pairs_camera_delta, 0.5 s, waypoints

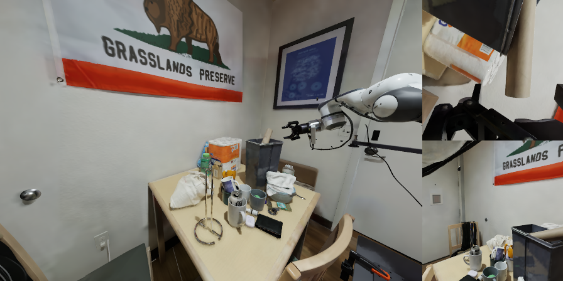R 543 -55 923, -89 22 40, -40 -81 -44, 88. Camera 533, 1 -98 -21

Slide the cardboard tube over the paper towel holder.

position x=-20 y=-11 z=+13 rotation rx=-0.4 ry=-0.7 rz=+5.8 grip=-1
